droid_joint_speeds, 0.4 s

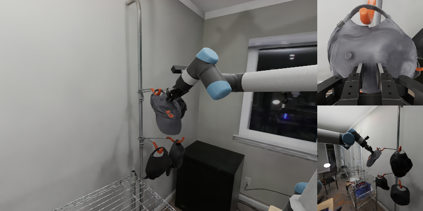R joints -190 -102 107 -144 -90 0, 571 39 467, 74 -12 -66, -16 -99 0, 19. Camera 59 636 576, 70 -69 -18, -70 -71 1

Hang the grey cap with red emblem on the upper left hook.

[0.00, 0.00, 0.04, -0.08, -0.01, -0.01, 1.00]
